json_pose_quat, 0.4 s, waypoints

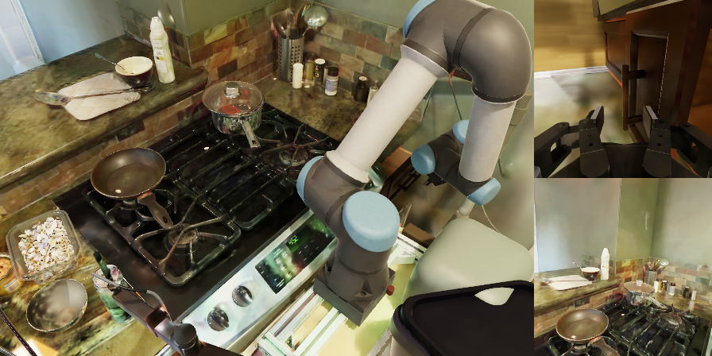R 528 82 128, 20 32 -92, 0 94 33, 45. Camera -534 -210 1052, 52 50 -69, 69 -72 0
{"arm": {"position": [0.528, 0.082, 0.128], "rotation": [0.101, 0.018, 0.981, 0.167], "gripper": 0.045}}

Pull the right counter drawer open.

{"arm": {"position": [0.527, 0.083, 0.161], "rotation": [0.102, 0.017, 0.982, 0.155]}}
